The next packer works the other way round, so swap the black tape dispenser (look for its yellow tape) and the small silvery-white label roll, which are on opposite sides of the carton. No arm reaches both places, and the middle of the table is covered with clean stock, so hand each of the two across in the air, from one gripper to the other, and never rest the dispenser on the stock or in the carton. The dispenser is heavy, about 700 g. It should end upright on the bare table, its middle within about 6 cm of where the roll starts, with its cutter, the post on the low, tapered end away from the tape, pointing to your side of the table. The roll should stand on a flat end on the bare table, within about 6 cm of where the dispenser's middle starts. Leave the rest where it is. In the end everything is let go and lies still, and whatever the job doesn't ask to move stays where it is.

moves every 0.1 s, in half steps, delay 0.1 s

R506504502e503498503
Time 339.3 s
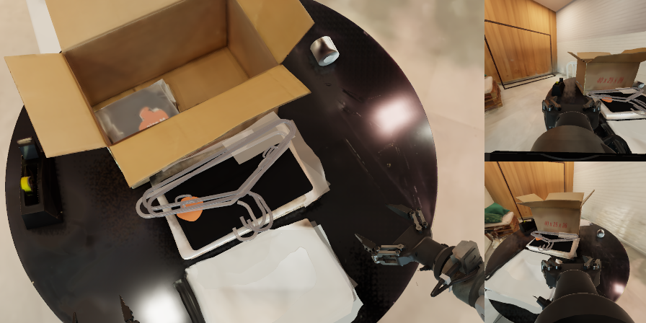C568 R568779332443556560572500569090e654715207 L436783289465529589593499536090e494759141

R519516510497500497500e513490516
R540532519495502491500e524480534
R562544533492502488500e534470554
R578554546491502485500e541462572
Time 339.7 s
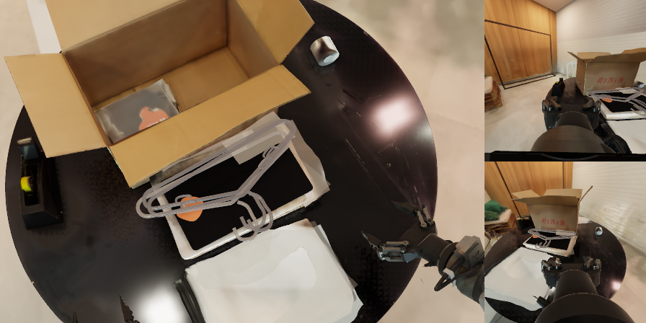C568 R573783334445559559573500569090e657713212 L436783289465529589593499536090e494759141

R594556566493504482500e545456593
R599554584493504480500e543450612
R601546604494504478500e538448629
R597538624496506479500e529448645
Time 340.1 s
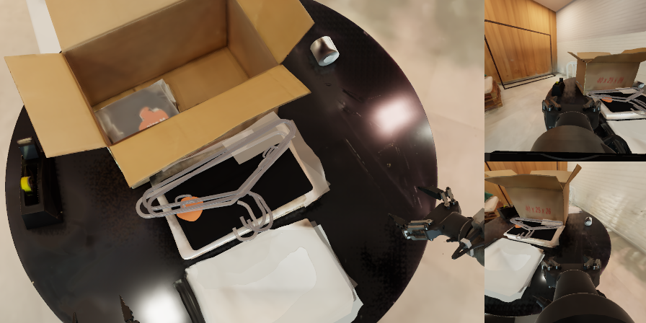C568 R592794349454568557575495566090e665705230 L436783289465529589593499536090e494759141

R582526644500506480500e516452657
R562518659503506482500e500458668
R535508672504506484500e483468673
R504504678505506489500e465480674
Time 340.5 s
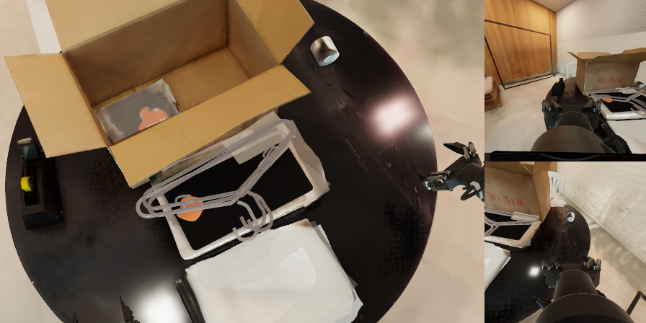C568 R608798378467573560579486560090e667696260 L436783289465529589593499536090e494759141

R472500682507506494500e447494671
R442502676507506499500e433506663
R417506663508506501500e419518650
R397516645507508505500e409530637
